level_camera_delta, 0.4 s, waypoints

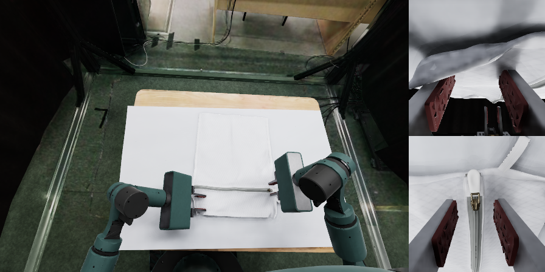R 262 634 103, -9 100 -1, -1 -1 -100, 27. L 31 667 61, 71 70 0, 1 -1 100, 33. Base. Head -9 66. Camera 684, 5 91 41, 100 -6 0

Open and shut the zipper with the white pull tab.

R501513500500501500493 L500502500501500501499 B500500500
